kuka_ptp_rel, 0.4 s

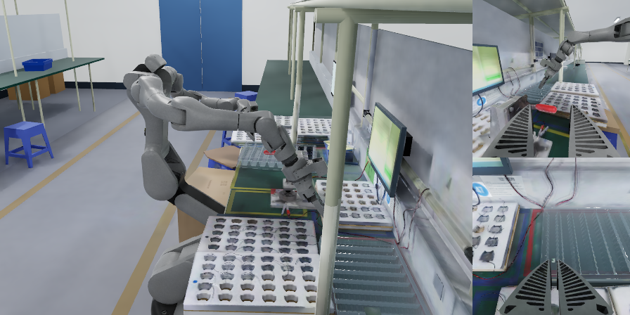R joints -3 -62 -85 -67 94 -52 -8, 717 -449 128, 55 0 -83, 1 -100 0, 11. L joints 87 61 9 -124 -53 15 -38, 466 6 267, 34 -92 -18, -94 -34 0, 70. Camera 539 -1765 818, -10 93 -34, 99 11 0

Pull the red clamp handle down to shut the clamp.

R: PTP_REL {A1 0.00, A2 0.13, A3 0.07, A4 0.15, A5 -0.03, A6 -0.03, A7 0.02}
R: GRIP(10.1)
L: PTP_REL {A1 -0.02, A2 0.00, A3 0.06, A4 0.12, A5 0.03, A6 -0.09, A7 -0.09}
L: GRIP(69.7)
